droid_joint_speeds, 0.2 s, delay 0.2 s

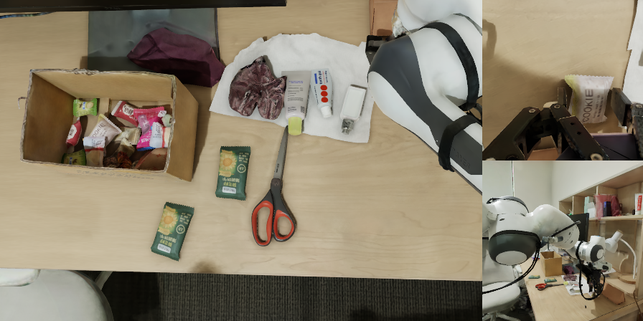R joints -35 68 49 -69 -50 116 34, 743 -56 21, -2 2 -100, 29 96 1, 51. Camera 469 132 868, 19 12 -97, -14 -98 -15

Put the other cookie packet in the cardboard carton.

[-0.01, 0.00, 0.00, -0.02, 0.00, -0.01, -0.03, 0.42]
